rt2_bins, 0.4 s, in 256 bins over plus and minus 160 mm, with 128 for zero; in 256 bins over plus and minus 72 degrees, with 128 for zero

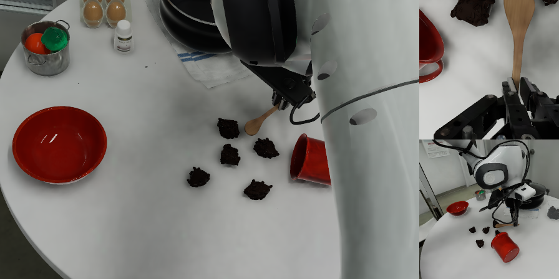R 649 -141 46, 3 -3 -100, 79 61 0, 9. Camera 1 197 862, 55 -18 -81, -10 -98 15

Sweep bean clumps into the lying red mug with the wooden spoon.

0 128 128 128 128 128 128 255
